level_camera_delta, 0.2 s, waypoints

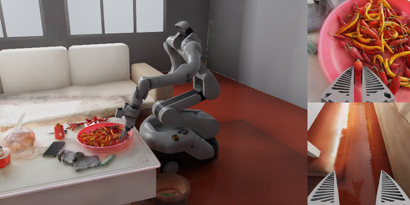R -267 1020 2179, -48 86 -18, -37 -2 93, 119. L -207 813 1524, -37 93 -8, -20 1 98, 21. Base. Camera 836, 0 34 94, 100 0 0

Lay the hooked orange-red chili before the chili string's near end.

R500500500500500500500 L500500500500500500495 B500500500
